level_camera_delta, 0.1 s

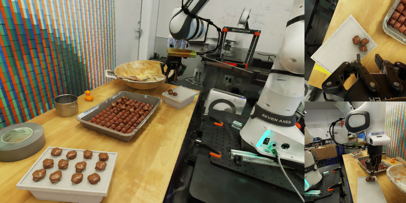R 132 285 865, 1 100 -3, -99 1 -12, 38. Camera 417, 5 44 90, 99 -11 0

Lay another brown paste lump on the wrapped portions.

R506516497503495502499
